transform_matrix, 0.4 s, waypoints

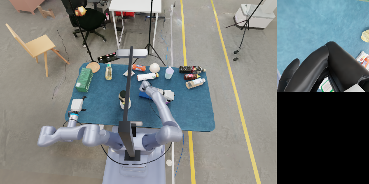R 427 -296 102, 47 -1 -88, -2 -100 0, 61, tips -22 88 126, -37 139 142, -32 79 89, -45 82 71, -59 81 57. L 321 416 173, 45 -28 -85, 88 -5 48, 92, tips -1 76 137, 13 155 144, 18 81 91, 33 83 75, 50 82 65. Camera -190 -37 1274, 50 0 -87, 0 -100 0
right matrix: 0.884 -0.023 0.466 0.427 -0.022 -1.000 -0.009 -0.296 0.466 -0.002 -0.885 0.102; gripper: 0.061; thumb: -0.022 0.088 0.126; index: -0.037 0.139 0.142; middle: -0.032 0.079 0.089; ring: -0.045 0.082 0.071; little: -0.059 0.081 0.057
left matrix: 0.178 0.875 0.449 0.321 0.958 -0.050 -0.282 0.416 -0.225 0.481 -0.848 0.173; gripper: 0.092; thumb: -0.001 0.076 0.137; index: 0.013 0.155 0.144; middle: 0.018 0.081 0.091; ring: 0.033 0.083 0.075; little: 0.050 0.082 0.065

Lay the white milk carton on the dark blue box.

right matrix: 0.885 -0.019 0.464 0.428 -0.018 -1.000 -0.006 -0.294 0.464 -0.003 -0.886 0.114; gripper: 0.017
left matrix: 0.177 0.876 0.449 0.321 0.958 -0.049 -0.282 0.416 -0.225 0.480 -0.848 0.173; gripper: 0.097; thumb: -0.001 0.077 0.137
